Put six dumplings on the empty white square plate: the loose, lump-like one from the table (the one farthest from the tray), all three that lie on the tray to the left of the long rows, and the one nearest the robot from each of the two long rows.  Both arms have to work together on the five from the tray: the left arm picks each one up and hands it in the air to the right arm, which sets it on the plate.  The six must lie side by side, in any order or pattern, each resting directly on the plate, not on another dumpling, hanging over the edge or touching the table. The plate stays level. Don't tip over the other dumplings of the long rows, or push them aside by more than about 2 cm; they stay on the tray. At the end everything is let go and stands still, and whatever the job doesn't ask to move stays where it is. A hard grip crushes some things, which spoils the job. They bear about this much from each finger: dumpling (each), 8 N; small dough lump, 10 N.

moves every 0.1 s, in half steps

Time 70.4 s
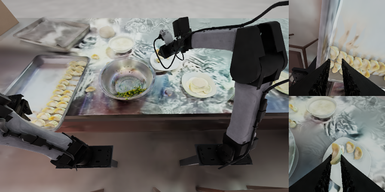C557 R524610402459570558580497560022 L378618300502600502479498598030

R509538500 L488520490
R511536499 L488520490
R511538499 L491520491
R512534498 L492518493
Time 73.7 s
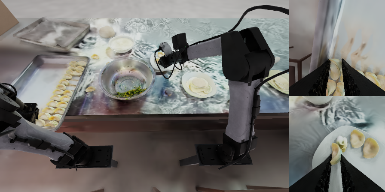C557 R526627401457570557579499561022 L375630298476597499483497599030

R498508501 L500508496495496503500
R498504501 L502504495495496503500
L502502495495496503500
L503502494495496503500
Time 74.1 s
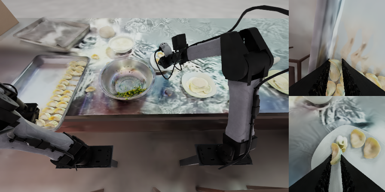C557 R526628401457570557579498561022 L375630299476597499483497599030

L503502494495496503500
L502500495496496502500
L499498494
L500498496
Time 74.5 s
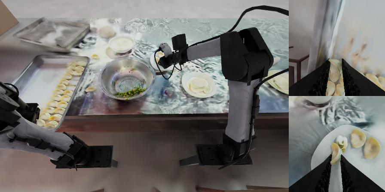C557 R526628401457570557579498561022 L375631299475597498482497598030

L500498496
L500498496
L500498496
L500500496
L500500496
L500500496
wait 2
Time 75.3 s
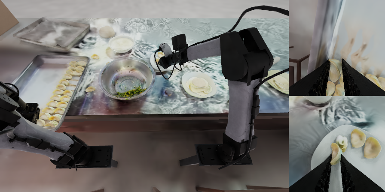C557 R526628401457570557579498561022 L375630299475597498482498598030

R500500500500498500521 L501500497497500499495
R500500500500498500521 L502502499497500499495
R500500500500498500512 L502502499499500498495
L503502501502500499495
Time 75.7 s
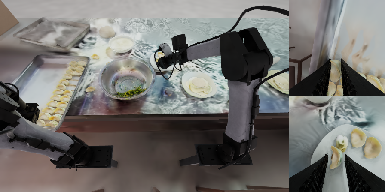C557 R526628401457570557579499561043 L375630298474596496482499598024

R497468499 L503502501502500499495
R497438499 L503502505504502498495
R497412499 L503502505
R497382504 L503502505
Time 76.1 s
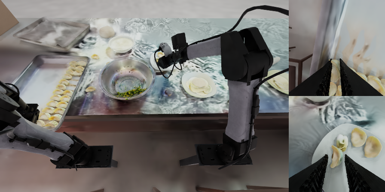C557 R526627401458573554579500561043 L375631297474596495482500598020

R497358504505498502500 L504502507
R498344501508498503500 L502502508
R490344485509498504500 L502502508
R481356469509496504500 L501500506
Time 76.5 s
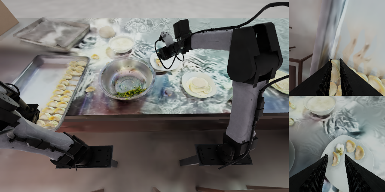C557 R525612402457571556579499562043 L375631297474596495482500598020

R478374462507494505500 L501500506
R460392449508492507500 L501470506
R444406437510490511500 L498440505
R437416427512490514500 L498412505
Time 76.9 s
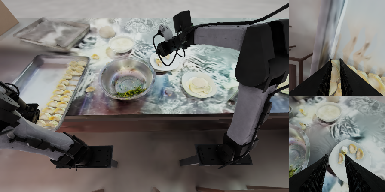C557 R519602396454569555576499565043 L376629297477597495482500598020

R436432421512490514500 L497388508
R437440427516490517500 L498376510503502505500
R438440433518492518500 L504380507
R436436434519492519500 L525392514500506500500
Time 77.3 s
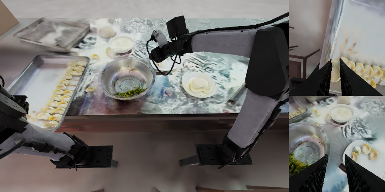C557 R510602383447567552571502570043 L375614299476597497483499598020

R433430438522492520500 L545404526498512496500
R437428440523494522500 L557412531500514496500
R440430441523496522500 L566426535500516496500
R441432443523496522500 L572440539500516496500
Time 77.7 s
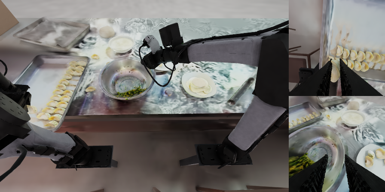C557 R499600372439561551566503575043 L384606305480598497494502600019

R443430447522498520500 L576450541502516495500
R444430446522498520500 L573454545502516495500
R446430445523498522500 L572454546504516495500
R448432444523498522500 L571454549505516497500
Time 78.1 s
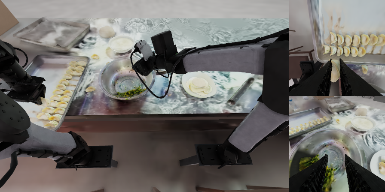C557 R488599361432555549560504580043 L397603313485599497507504600019

R446432445523500522500 L573458548504516495500
R444432446521500523500 L573458548506514495500
R447430447521500523500 L573460548503514494500
R450428447521500523500 L573466548503514492500
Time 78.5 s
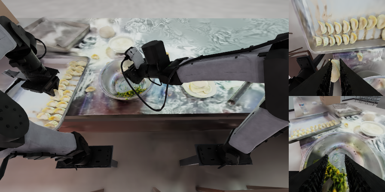C557 R478598350426549547555503584043 L409600321489599500520502598019

R450428447522500525500 L573470548500514491500
R450428447520500526500 L573476548499514489500
R449430446520500526500 L573474548499516489500
R448434448518502525500 L575474549500516491500
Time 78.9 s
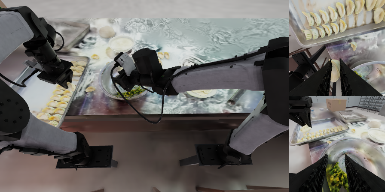C557 R468594340420541545550501587043 L421598329494600501532501595019

R448442448517502523500 L575472549500516491500
R440458468516504521500 L575474549499516489500
R433474488512504519500 L574474547499516489500
R429484506510506515500 L570476542497514490500
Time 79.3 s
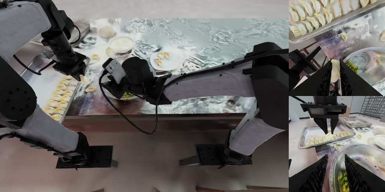C557 R458594332417534543546500589043 L433596338499600501543500590019

R444470514507508514500 L552480529499510494500
R451456519508508516500 L528482515
R457452525508508516500 L510484502
R459462529507508514500 L504484500
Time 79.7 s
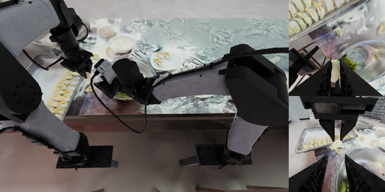C557 R450594334416532543546500589043 L438596340501600500547500588019

R466472525506508511500 L504484503
R471472522505508509500 L504484503
R474468520506508511500 L504484503
R478468518505508509500 L504486503
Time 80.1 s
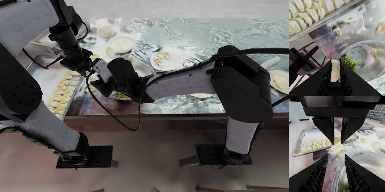C557 R446595336415531544546500589043 L438594340501600501546499589019

R480472517505508509500 L503492501
R480474517504508507500
R481476515504508507500
R487474514504508507500
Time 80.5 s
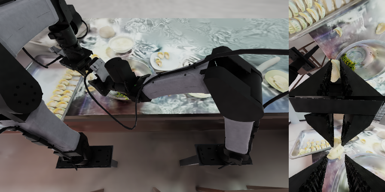C557 R444595337415530544546499589043 L438594340501600500546499589019

R491474509503506505500
R493474508503506505500
R493472508504506507500
R495476507503506505500
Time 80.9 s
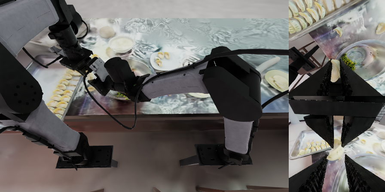C557 R444595338415529544546499589043 L438594340501600500546499589019

R495476507503506505500
R495478507503506505500
R497484504502506504500
R498492501
